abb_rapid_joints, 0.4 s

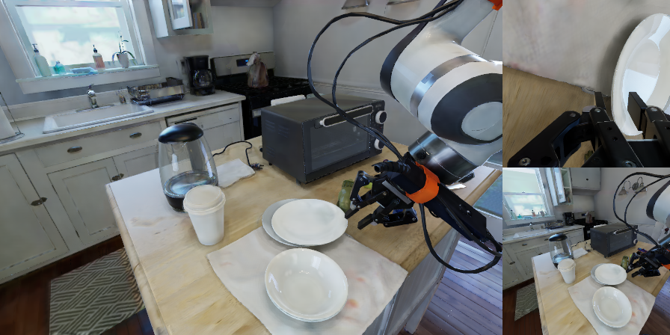R joints -5 11 16 -143 132 171 -57, 479 66 59, 50 25 -83, 75 36 56, 30. Camera 289 477 404, 71 -53 -46, -63 -78 -6
MoveAbsJ [-5.4,10.7,15.8,-142.8,132.3,171.3,-57.1], vmax, fine, tool0;
g_MoveTo 29.9;

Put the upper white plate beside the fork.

MoveAbsJ [-5.4,11.0,15.3,-142.5,132.1,170.6,-58.1], vmax, fine, tool0;
g_MoveTo 29.8;
